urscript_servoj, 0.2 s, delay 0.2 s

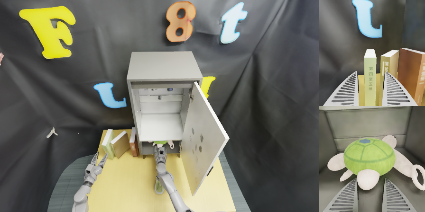R joints -70 10 -25 -92 8 -29 -32, 652 -20 153, 88 -4 -46, -7 -100 -5, 65. L joints 96 35 -19 -88 -38 -10 -26, 560 466 238, 98 -17 -13, -17 -99 0, 66. Camera -54 39 1400, 70 -5 -71, -6 -100 1
servoj([-1.2209, 0.1806, -0.4289, -1.6029, 0.1344, -0.5035, -0.5670]) # right
rq_move(118) # right
servoj([1.6816, 0.6111, -0.3272, -1.5301, -0.6604, -0.1671, -0.4602]) # left
rq_move(115) # left

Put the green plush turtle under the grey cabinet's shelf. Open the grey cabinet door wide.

servoj([-1.2208, 0.1352, -0.4640, -1.6303, 0.1941, -0.5045, -0.6082]) # right
rq_move(113) # right
servoj([1.3724, 0.5369, -0.1793, -1.1771, -0.5649, -0.3288, -0.5179]) # left
rq_move(123) # left
